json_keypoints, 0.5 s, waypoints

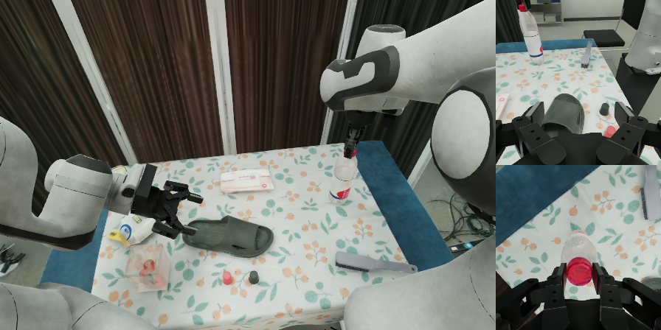R 481 -278 241, 0 0 -100, -87 50 0, 31. L 310 141 198, -4 -88 -47, -100 5 0, 85. Camera -125 8 821, 69 0 -72, -3 -100 -3
{"right": {"points": [481.0, -278.0, 360.6, 503.3, -290.9, 240.7, 459.3, -265.7, 240.5]}, "left": {"points": [315.8, 246.7, 253.5, 258.0, 143.3, 197.6, 362.8, 137.9, 197.7]}}

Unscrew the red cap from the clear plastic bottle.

{"right": {"points": [327.4, -189.7, 380.0, 332.8, -198.0, 260.0, 322.3, -180.9, 260.0]}, "left": {"points": [307.4, 76.2, 196.0, 244.5, -26.6, 144.8, 348.6, -37.2, 145.1]}}
